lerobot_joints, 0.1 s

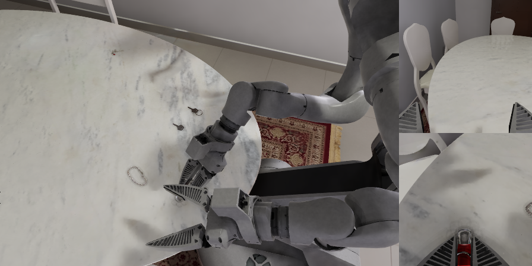R joints -70 7 -42 -130 -73 -67 65, 339 133 27, 38 51 -77, 80 -60 0, 19. L joints 125 -14 -7 -164 2 17 -14, 345 276 200, 94 4 -34, 4 -100 0, 119. Camera 211 477 790, 14 -59 -79, -97 -23 0
{"right_j1.pos": -70.3, "right_j2.pos": 7.2, "right_j3.pos": -41.8, "right_j4.pos": -130.0, "right_j5.pos": -72.9, "right_j6.pos": -66.7, "right_j7.pos": 65.3, "right_grip.pos": 15, "left_j1.pos": 125.5, "left_j2.pos": -14.3, "left_j3.pos": -6.8, "left_j4.pos": -164.2, "left_j5.pos": 2.1, "left_j6.pos": 17.3, "left_j7.pos": -14.3, "left_grip.pos": 99}

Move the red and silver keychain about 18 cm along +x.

{"right_j1.pos": -70.0, "right_j2.pos": 8.5, "right_j3.pos": -41.3, "right_j4.pos": -128.3, "right_j5.pos": -72.5, "right_j6.pos": -65.6, "right_j7.pos": 64.5, "right_grip.pos": 0, "left_j1.pos": 125.5, "left_j2.pos": -14.3, "left_j3.pos": -6.8, "left_j4.pos": -164.2, "left_j5.pos": 2.1, "left_j6.pos": 17.3, "left_j7.pos": -14.3, "left_grip.pos": 99}
